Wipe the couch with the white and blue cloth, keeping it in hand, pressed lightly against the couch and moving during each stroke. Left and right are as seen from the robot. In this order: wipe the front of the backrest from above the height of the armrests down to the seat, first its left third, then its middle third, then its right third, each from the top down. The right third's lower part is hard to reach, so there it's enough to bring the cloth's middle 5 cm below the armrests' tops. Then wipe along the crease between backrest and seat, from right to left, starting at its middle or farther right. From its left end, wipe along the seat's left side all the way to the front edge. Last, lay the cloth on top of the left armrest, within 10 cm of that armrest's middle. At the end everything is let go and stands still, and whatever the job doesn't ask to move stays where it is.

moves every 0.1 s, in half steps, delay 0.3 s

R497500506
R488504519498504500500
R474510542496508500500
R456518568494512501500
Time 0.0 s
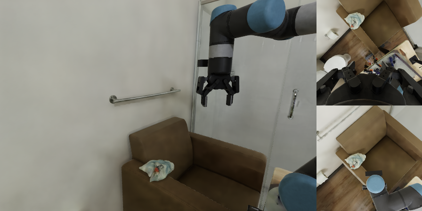C513 R554531381502600499599498517085

R437530597490518501500
R418546625488522501500
R404568650486528501500
R392594671484532501500
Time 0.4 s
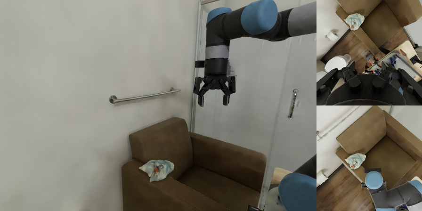C513 R551532385502600497599498514085

R383624686482534500500
R408604646486528499500
R406630650484528499500
R404656652482530498500
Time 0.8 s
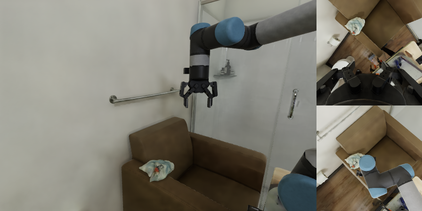C513 R540539402501600491600499504085

R397694661480534496500
R418662627484528499500
R418688625484530497500
R423708618484530497500
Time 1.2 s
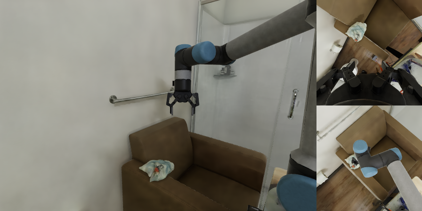C513 R528554421501599484600498491085

R442670591486524497500
R442694587486526497500
R445708579484526495500
R447726574484528495500
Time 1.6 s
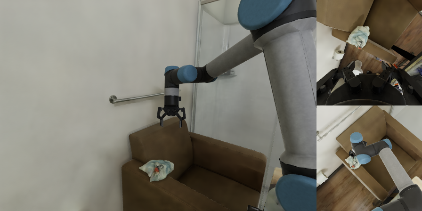C513 R518576436499597478598496479085

R452730564484528495500
R461716551486526495500
R470684537488522495500
R480638524492516497500
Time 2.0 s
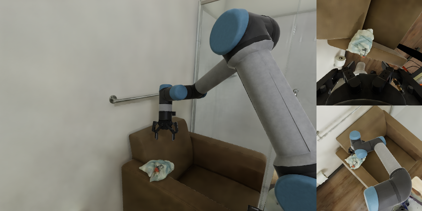C513 R511600447499596472595492469085

R489592513494510497500
R493554507496506500500
R498530502
R500516502
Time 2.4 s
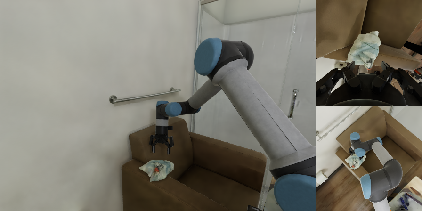C513 R507622452498595467591489461085

R500510500
R500506500
R500506500
hold
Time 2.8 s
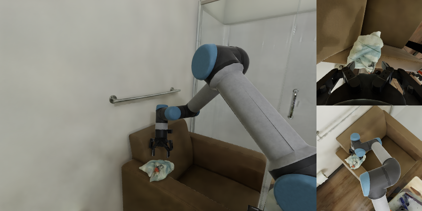C513 R506627452497594466591488460085

hold
hold
hold
hold
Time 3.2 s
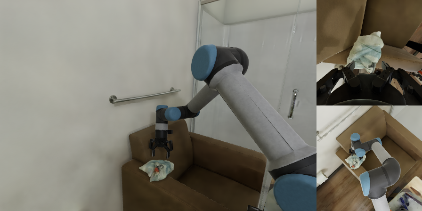C513 R506627452497594466591488459085

hold
R500504498498498500460
R500508498498498502460
R500512498496498502460
R502514496496496504490
R502516496494496503464
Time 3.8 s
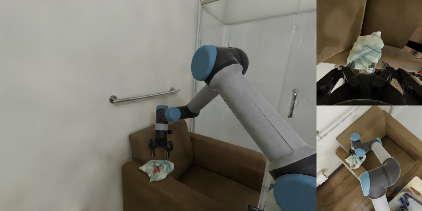C513 R506628452497594466591488459085

R503516494494496501478
R503514494494498501492
R503514494496498502493
R501512494
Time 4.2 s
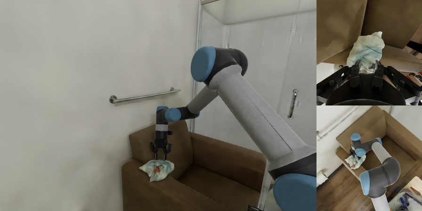C513 R506629452496594465591489461046

R500512496496498502500
R500510496
R500510496
R502510496496498502500
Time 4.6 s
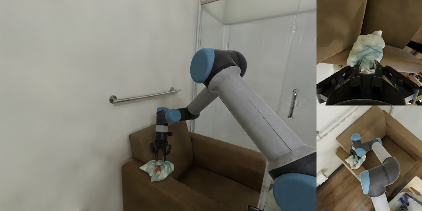C513 R506631452496593463592489462038

R502510496
R502510496
R502510496496498502500
R503508494
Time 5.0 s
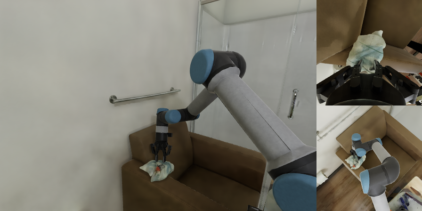C513 R506632452495593463592489462038

R503508494
R503510494496498502500
R503508494
R503508494496498500462
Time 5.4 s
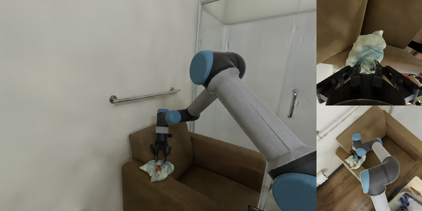C513 R506633452495592462592490463038

R503506494496498500462
R503504494496500500462
R503504494
R503504494498500500473
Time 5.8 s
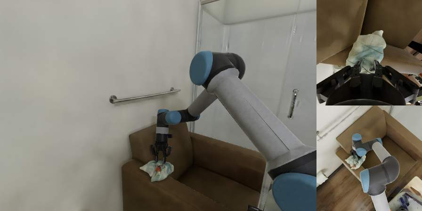C513 R506633452494592461593490463038

R501504494498500500487
R503506494498500500490
R503506494498500498490
R503506494498500498490
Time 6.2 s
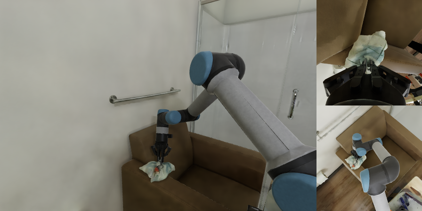C513 R506633452494592461593490463010

R503504494
R503504494
R503504494
R503504494
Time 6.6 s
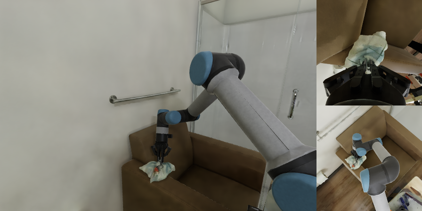C513 R506633452494592460592490463010

R503504494
R503504494
R503504494
R503504494
R503504494
R503504494
R503504494
R503504494
R510458497
R518412500
R537376511510488503490
R552350523519476508490
R567360538531466511490
R574376551537458513490
R566408552539460514490
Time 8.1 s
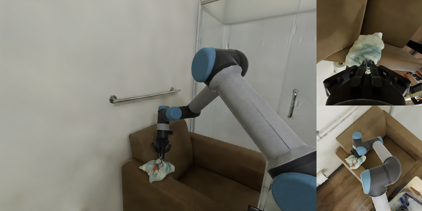C513 R508626453494592461593491464010

R556436549537462511490
R544456544535464511490
R535472539535462511490
R527482535539460514490
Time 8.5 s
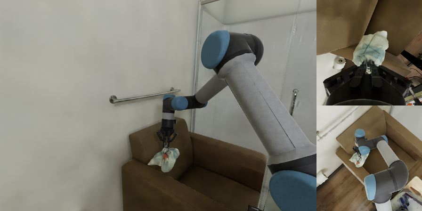C513 R516611458494596473598500478010

R521488532541458514490
R517490530543456514490
R516492528545454514490
R514494527545454514490
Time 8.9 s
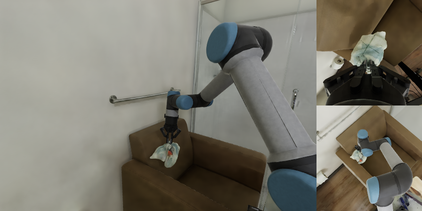C513 R520608464492599487600507494010

R512496527545454516490
R511496529545454516490
R509498529545454516491
R507498529547454516491
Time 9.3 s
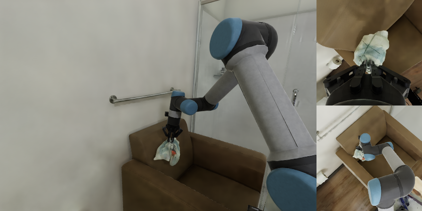C513 R522607467487599503598513514010

R505500529547454516491
R504502526545454514491
R502504518535464511491
R503506516531466509491
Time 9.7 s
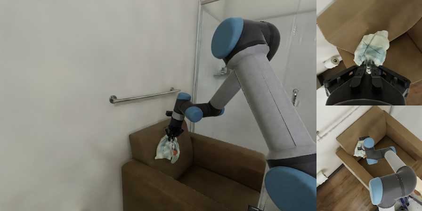C513 R523608471478596518592515535010

R501506514529468509491
R501508514527470509491
R499508514527472509491
R499508512525472508491
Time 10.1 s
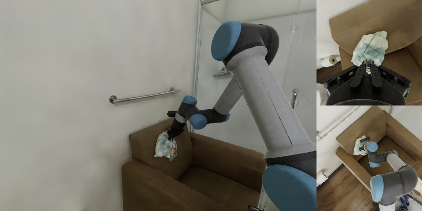C513 R523608475469590529584512552010

R499508510523474508491
R499508508521476508491
R499508508519478508491
R499508506517480508491
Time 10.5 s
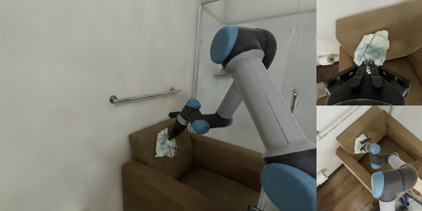C513 R523608477461585535577509563010

R499506506518482506491
R499506506516484505491
R500506504514486505491
R500506504514486505491
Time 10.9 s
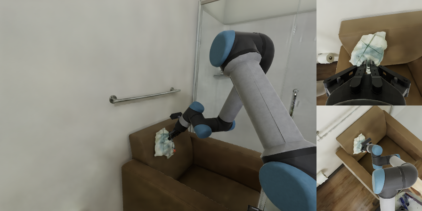C513 R522609479455581539570505571010

R500506502510488503491
R498506502510488503491
R498506502510488503491
R498506502510488503491
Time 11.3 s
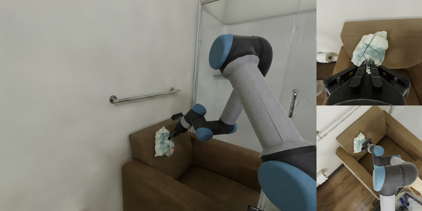C513 R522609480451577541566502575010

R498506502512488505491
R498506504512488505491
R498506504512488505491
R498506504512488505491
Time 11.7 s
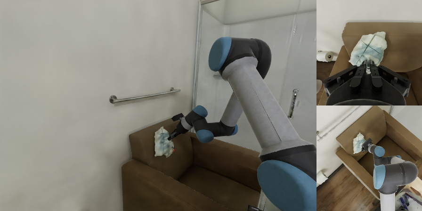C513 R522610480448574542562500579010

R500504504510490503491
R500502502508492503491
R500500502504494500491
hold
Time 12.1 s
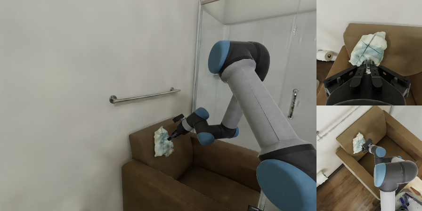C513 R522610481444571542558497581010

hold
hold
hold
hold
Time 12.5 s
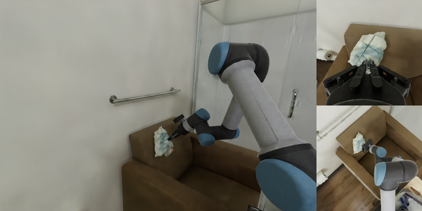C513 R522610481442570543556495583010

hold
hold
hold
hold
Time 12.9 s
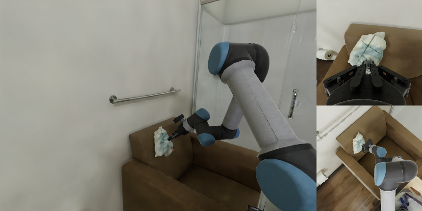C513 R522610481442570542555495583010

hold
hold
hold
hold
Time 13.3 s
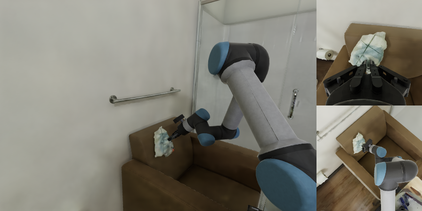C513 R522611481442570542555496583010

hold
hold
hold
hold
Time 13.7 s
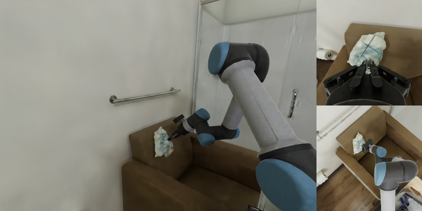C513 R522611481442570542555496583010

hold
hold
hold
hold
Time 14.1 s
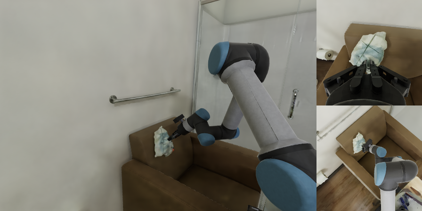C513 R522610481442570542555496583010

hold
hold
hold
hold
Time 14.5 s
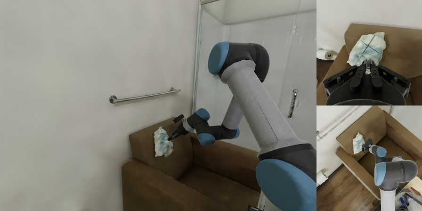C513 R522610481442570542555496583010

hold
hold
hold
hold
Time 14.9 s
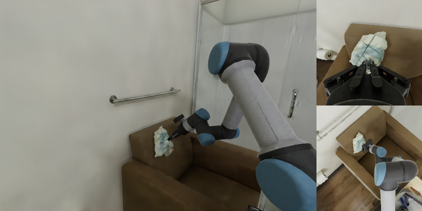C513 R522610481442570542555495583010

hold
hold
hold
hold
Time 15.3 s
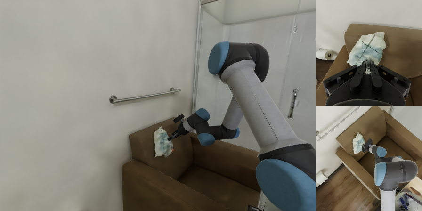C513 R522610481442570542555495583010

hold
hold
hold
hold
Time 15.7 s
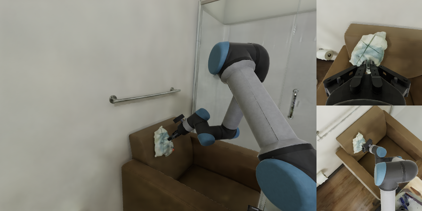C513 R522610481442570542555495583010

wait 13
R491508505502500500491
R485514513
R476520518504502498491
R472526524
R470526523504502498491
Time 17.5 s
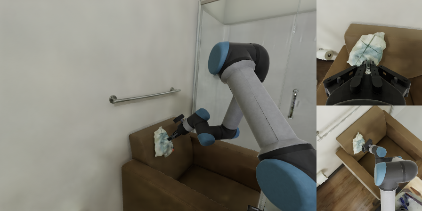C513 R521610482442570542555495583010

R474534520
R481540514504500498491
R487546509
R491550505
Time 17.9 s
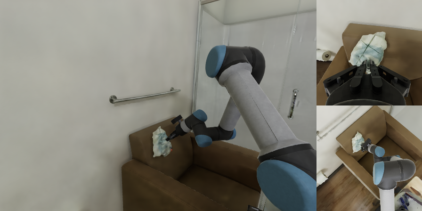C513 R519612484443569544556493583010

R494554503502498500491
R494554503502498500491
R496544502
R500544498500500502491
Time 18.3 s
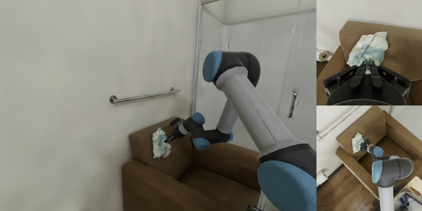C513 R517617486443569545556492583010

R503546494496504504491
R507548491493504507491
R511552489491506509491
R513554487489506509491
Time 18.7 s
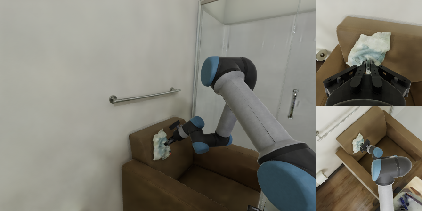C513 R516622486443568546555491583010

R515556487489506511491
R515556487489508511491
R515556487489508511491
R515556487489508511491
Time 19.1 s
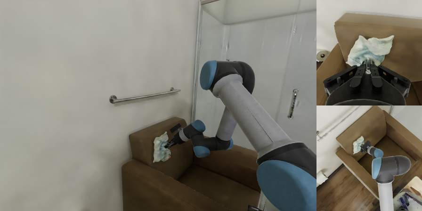C513 R517627485441567545557495582010

R515556485489506511491
R515556485491506511491
R515556485491506513491
R517554486491508513491
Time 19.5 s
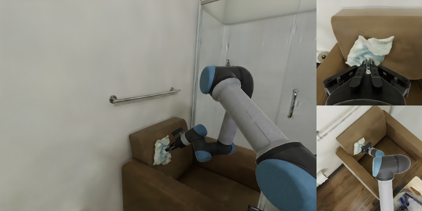C513 R519632484440566544560501580010

R517554486491508513491
R517554486491508513491
R517554486491508513491
R513544489493506511491
